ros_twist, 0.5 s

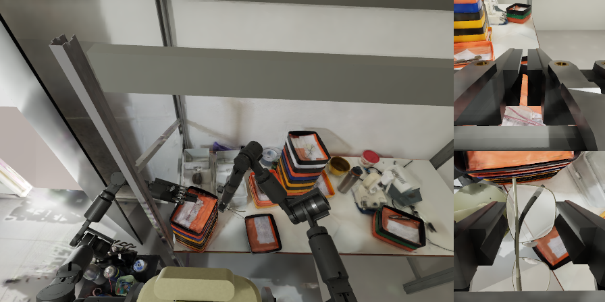R 434 -56 415, 6 15 -99, 89 -45 -2, 43. L 486 93 367, -5 -93 -36, -100 5 1, 4. Camera -56 -48 1344, 66 -1 -75, 3 -100 3

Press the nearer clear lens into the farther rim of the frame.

right_twist: {linear: {x: 0.032, y: -0.172, z: -0.204}, angular: {x: -0.05, y: 0.10, z: -0.66}}
right_gripper: {position: 0.038}
left_twist: {linear: {x: 0.096, y: 0.159, z: 0.008}, angular: {x: 0.15, y: 0.02, z: 0.41}}
left_gripper: {position: 0.006}
